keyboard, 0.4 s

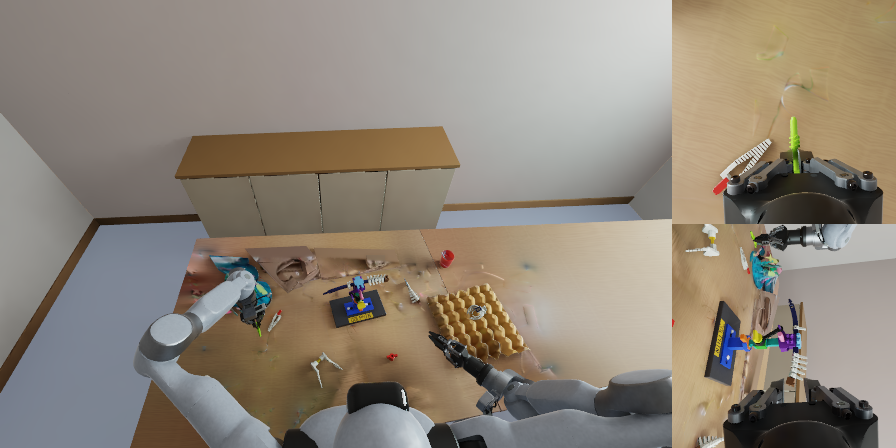R 292 1034 410, -68 18 71, -10 -98 15, 23. L -339 1234 531, 1 100 -8, -93 -2 -37, 7. Camera 1290, -2 75 66, 100 2 0

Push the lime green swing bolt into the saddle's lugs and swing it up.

R> a52 f22 s2 q1 j1 L> d57 r16 s11 e1 x7
